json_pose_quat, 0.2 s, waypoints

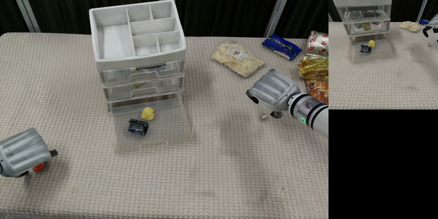R 485 -254 51, 1 1 -100, 72 69 1, 43, tips -24 98 117, -41 135 139, -36 84 80, -50 86 65, -64 81 48. L 306 325 17, 10 10 -99, 67 -74 0, 46, tips -2 92 125, 16 130 147, 18 85 84, 34 85 74, 52 85 66. Camera 2 -1 712, 57 2 -82, 5 -100 1
{"right": {"position": [0.485, -0.254, 0.051], "rotation": [0.004, 0.392, 0.920, 0.005], "gripper": 0.043, "thumb": [-0.024, 0.098, 0.117], "index": [-0.041, 0.135, 0.139], "middle": [-0.036, 0.084, 0.080], "ring": [-0.050, 0.086, 0.065], "little": [-0.064, 0.081, 0.048]}, "left": {"position": [0.306, 0.325, 0.017], "rotation": [0.027, -0.931, -0.359, -0.066], "gripper": 0.046, "thumb": [-0.002, 0.092, 0.125], "index": [0.016, 0.130, 0.147], "middle": [0.018, 0.085, 0.084], "ring": [0.034, 0.085, 0.074], "little": [0.052, 0.085, 0.066]}}

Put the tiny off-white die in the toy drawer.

{"right": {"position": [0.484, -0.260, 0.050], "rotation": [0.002, 0.395, 0.919, 0.002], "gripper": 0.050, "thumb": [-0.024, 0.099, 0.117], "index": [-0.041, 0.134, 0.139]}, "left": {"position": [0.306, 0.325, 0.018], "rotation": [0.024, -0.932, -0.356, -0.066], "gripper": 0.045}}
